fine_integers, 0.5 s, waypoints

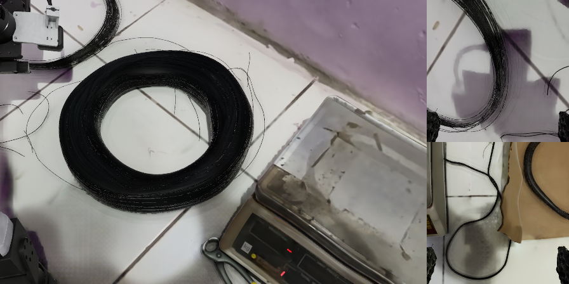R 275 -356 324, 50 0 -87, -1 -100 0, 94. L 264 637 109, 28 26 -93, -67 -64 -38, 93. Camera 96 6 700, 37 34 -87, 67 -74 0
27482,-35610,32443,30349,-237,8113,9400,26447,63690,10916,-25572,10873,-2227,9292

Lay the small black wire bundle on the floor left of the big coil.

27480,-35600,32451,30353,-229,8117,9400,26025,63725,10530,-25660,10863,-2053,9400
